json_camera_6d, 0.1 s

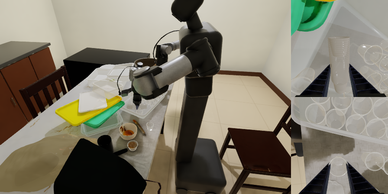R 115 -103 1343, -9 96 26, -96 -16 25, 40. L -61 65 1122, -14 72 68, 0 -68 73, 44. Camera 707, 0 -83 -56
{"right": {"position": [0.115, -0.103, 1.343], "rotation": [-0.281, 0.221, -0.934, -0.955, -0.157, 0.250], "gripper": 0.040}, "left": {"position": [-0.061, 0.065, 1.122], "rotation": [-0.990, -0.102, -0.096, -0.001, -0.682, 0.731], "gripper": 0.044}}

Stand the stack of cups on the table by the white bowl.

{"right": {"position": [0.107, -0.131, 1.325], "rotation": [-0.279, 0.219, -0.935, -0.955, -0.162, 0.247], "gripper": 0.036}, "left": {"position": [-0.057, 0.059, 1.117], "rotation": [-0.990, -0.101, -0.097, -0.002, -0.683, 0.731], "gripper": 0.038}}
